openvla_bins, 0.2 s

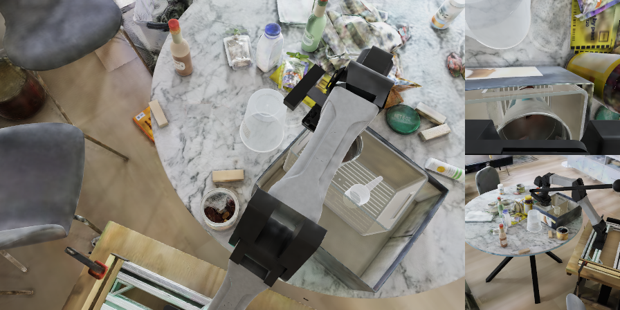R 242 -27 682, 10 15 98, 66 -75 5, 37. Camera 749, 0 -35 -94

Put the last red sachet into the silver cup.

123 126 101 136 133 126 131
